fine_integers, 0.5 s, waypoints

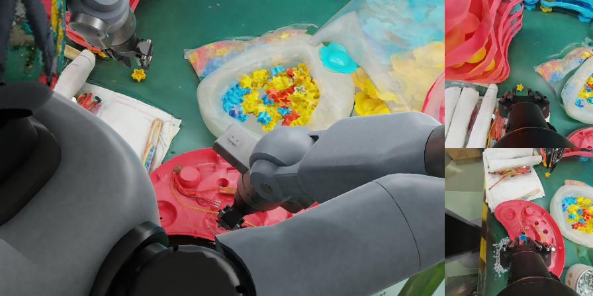R 314 -38 46, 4 33 -94, 100 -9 1, 24. L 490 286 45, 32 10 -94, 31 -95 0, 33. Camera -171 -357 1126, 46 31 -83, 56 -83 0
31414,-3797,4617,-21364,-19535,-3836,2363,49045,28581,4490,-30082,-4752,-5207,3279

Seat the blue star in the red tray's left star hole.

31370,-2282,3926,-21514,-19408,-3893,1920,49026,28560,4493,-30082,-4757,-5211,3382
